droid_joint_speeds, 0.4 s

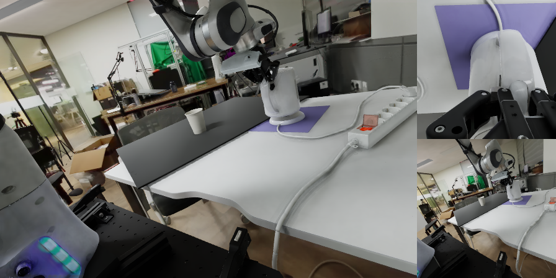R joints -20 30 8 -115 -10 172 5, 702 -129 166, 44 -6 -90, 15 99 1, 18. Camera 1 -415 307, 70 63 -34, 56 -78 -29

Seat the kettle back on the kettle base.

[0.02, 0.06, -0.01, 0.08, 0.00, -0.02, 0.01, 1.00]
